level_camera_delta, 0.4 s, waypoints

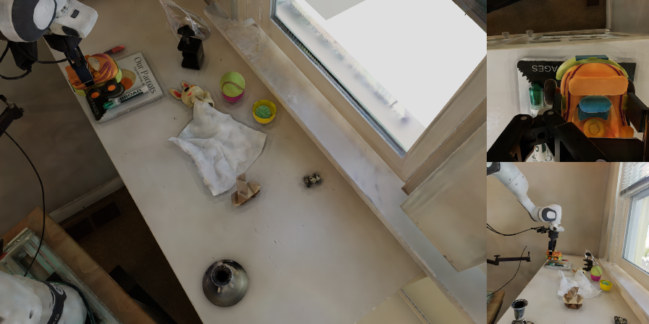R -396 726 603, -2 100 1, -49 -2 87, 65. Camera 812, -1 90 44, 100 1 0

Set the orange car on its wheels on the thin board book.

R503522511499501497483
